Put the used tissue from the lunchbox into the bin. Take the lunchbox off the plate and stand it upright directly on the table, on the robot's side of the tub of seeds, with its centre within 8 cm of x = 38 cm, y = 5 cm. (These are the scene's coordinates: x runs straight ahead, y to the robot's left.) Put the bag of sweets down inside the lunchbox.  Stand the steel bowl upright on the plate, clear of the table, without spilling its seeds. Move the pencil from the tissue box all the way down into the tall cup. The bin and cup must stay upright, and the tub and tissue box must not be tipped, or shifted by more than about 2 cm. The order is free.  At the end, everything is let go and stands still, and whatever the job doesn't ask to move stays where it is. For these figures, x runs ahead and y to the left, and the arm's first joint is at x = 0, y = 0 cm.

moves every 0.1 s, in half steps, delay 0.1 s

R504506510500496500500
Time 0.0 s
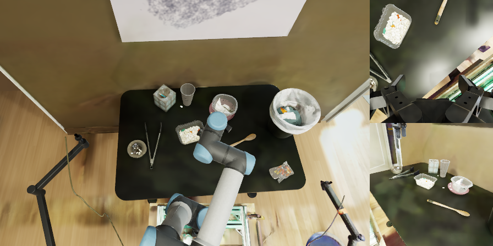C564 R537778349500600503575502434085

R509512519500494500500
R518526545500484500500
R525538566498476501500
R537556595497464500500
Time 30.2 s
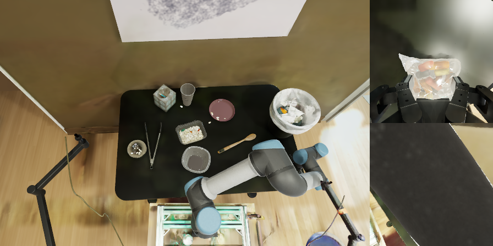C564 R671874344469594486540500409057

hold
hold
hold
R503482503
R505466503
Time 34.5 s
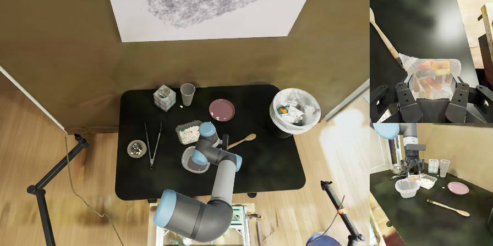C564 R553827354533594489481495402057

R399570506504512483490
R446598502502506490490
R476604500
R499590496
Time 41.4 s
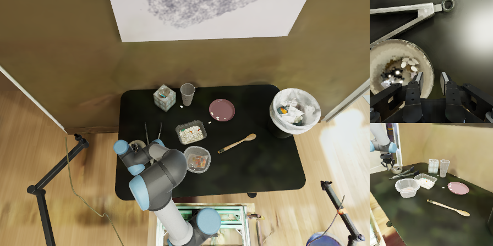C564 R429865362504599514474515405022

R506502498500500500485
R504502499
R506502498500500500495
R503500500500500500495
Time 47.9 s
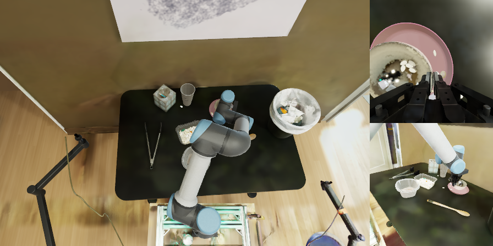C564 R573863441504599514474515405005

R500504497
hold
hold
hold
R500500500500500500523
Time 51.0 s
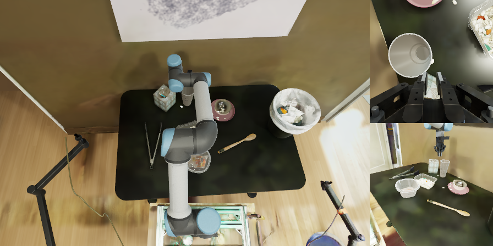C564 R500821462514599503478507403016

R367530542495500494500
R380532536495498494500
R391530534495498494500
R422522523
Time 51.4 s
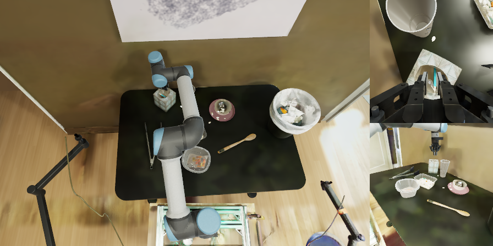C564 R478826469518598500479504402016

R443516517
R474508507
R487504503
R496502498
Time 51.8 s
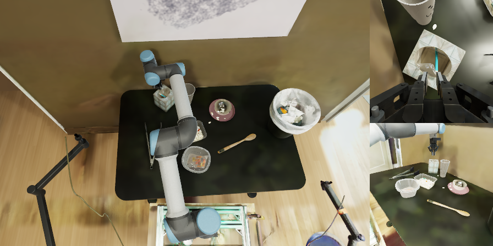C564 R469829472519598499479503402016

R496502498
R496502498
hold
hold
hold
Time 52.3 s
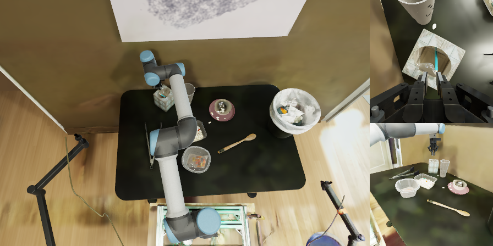C564 R469829472519598499479503402016

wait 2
R502516496497500500500
R505532493
R506554489495502497500
R509566486495502497500
R509554492
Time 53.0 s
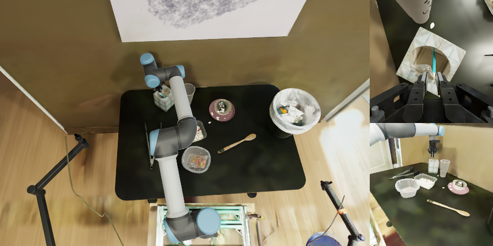C564 R469836470520598497479501402016

R509542495
R508524501
R509528498
R508522501
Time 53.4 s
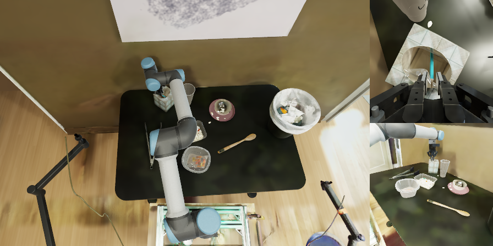C564 R470843469521598496479500402016

R508520501
R510508502500500500484
R507506502500500500484
R505498503500500500484
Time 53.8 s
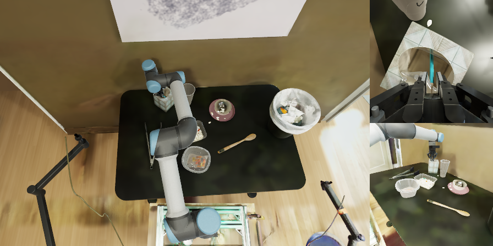C564 R471847469521598495479500402005

R504498502500500500495
R504498502500500500494
R504500502500500500494
hold
hold
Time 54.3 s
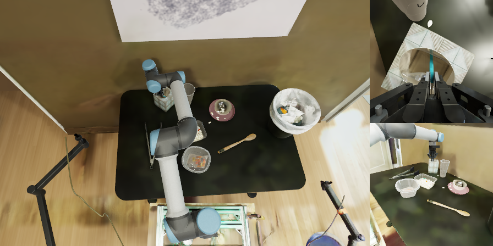C564 R471847469521598496479500402006

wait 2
R498482501
R494466502
R489444502502500514494
R484436503505500527494
R483418502510500545494
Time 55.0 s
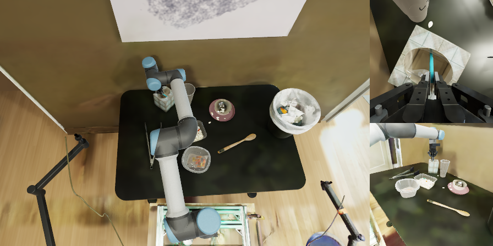C564 R470839469513599496479499402006

R486406502512500553494
R494392500513500555494
R502386499511500549494
R504408499508500533494
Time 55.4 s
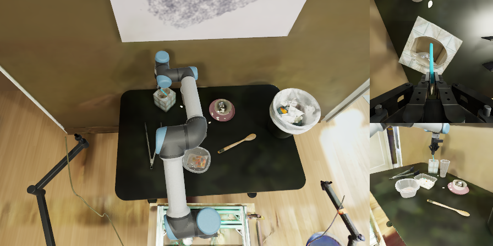C564 R468824470485599503479500402006

R503432497504500523494
R500468497502500511494
R500484497
hold
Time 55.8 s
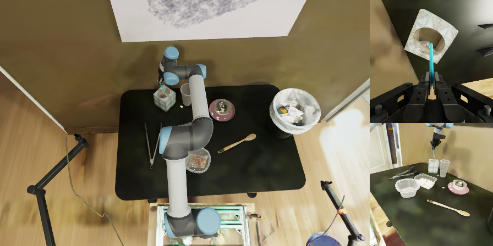C564 R469813470471596506479500402006

hold
hold
R521488500
R542480503
R578470504
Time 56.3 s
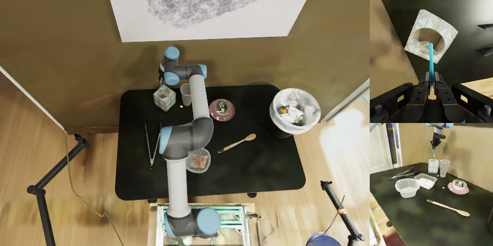C564 R472811470471596506479500402006

R597466505500500497494
R619468508
R625474510
R623486510
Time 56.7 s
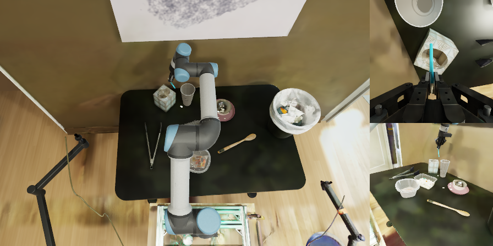C564 R492807471472596506479500402006

R617494510
R592502508
R572506504
R535504501
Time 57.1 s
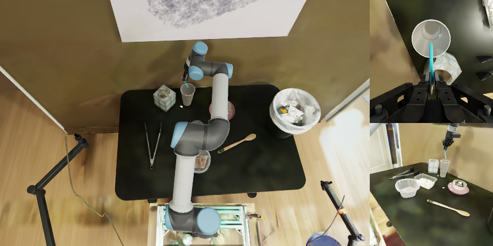C564 R508806473472596506479500402006

R516502500
hold
hold
R494522500
R492544499
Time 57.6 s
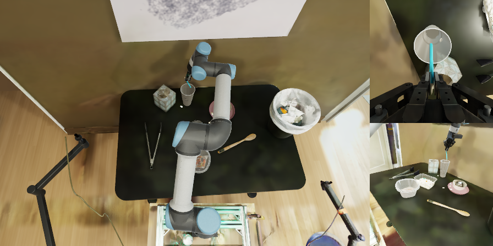C564 R512807473472596506479500402006

R490576498
R492592499
R493608498
R496608498
